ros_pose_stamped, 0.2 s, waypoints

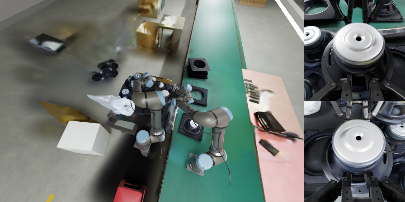R 582 187 131, 1 56 -83, 100 -3 0, 32. L 585 313 133, -1 -58 -81, -100 2 0, 32. Camera -263 91 1304, 51 19 -84, 37 -93 1
right_pose: {position: {x: 0.5817, y: 0.1870, z: 0.1305}, orientation: {x: -0.685, y: -0.666, z: -0.210, w: 0.207}}
right_gripper: {position: 0.0318}
left_pose: {position: {x: 0.5852, y: 0.3132, z: 0.1335}, orientation: {x: 0.666, y: -0.680, z: 0.214, w: 0.220}}
left_gripper: {position: 0.0319}

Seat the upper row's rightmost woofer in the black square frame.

right_pose: {position: {x: 0.5672, y: 0.1943, z: 0.1295}, orientation: {x: -0.679, y: -0.669, z: -0.214, w: 0.212}}
right_gripper: {position: 0.0322}
left_pose: {position: {x: 0.5695, y: 0.3179, z: 0.1286}, orientation: {x: 0.669, y: -0.679, z: 0.214, w: 0.213}}
left_gripper: {position: 0.0324}
